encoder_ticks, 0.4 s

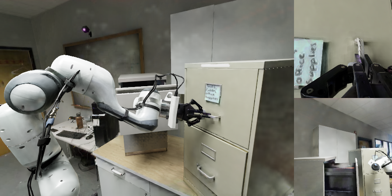R joints -16 -15 -16 -131 -115 139 26, 487 -427 534, 38 -91 -15, -15 9 -98, 11. Camera -197 -536 781, 82 52 -23, 53 -85 -5
1870,1881,1862,561,736,3635,2348,11

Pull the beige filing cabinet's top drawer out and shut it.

1855,1728,1882,419,739,3611,2318,0
